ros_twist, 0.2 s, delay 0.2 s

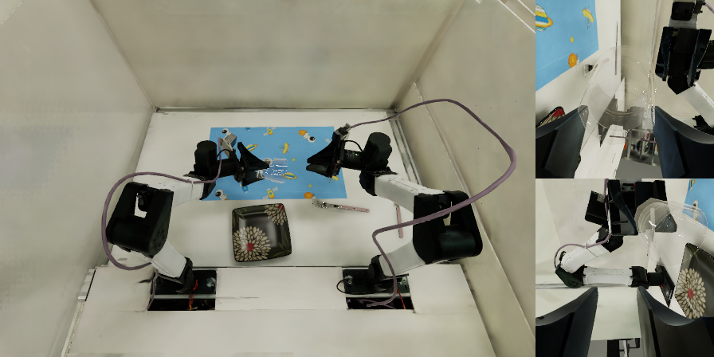R 310 -95 225, 25 97 -6, 4 -7 -100, 40. L 326 55 159, 36 -91 -22, 3 -23 97, 69. Camera -111 43 853, 50 -1 -86, -1 -100 0

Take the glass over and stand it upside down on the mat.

right_twist: {linear: {x: -0.018, y: -0.095, z: -0.033}, angular: {x: -0.39, y: -0.01, z: -0.06}}
right_gripper: {position: 0.042}
left_twist: {linear: {x: 0.007, y: 0.055, z: -0.019}, angular: {x: 0.40, y: 0.04, z: -0.02}}
left_gripper: {position: 0.028}
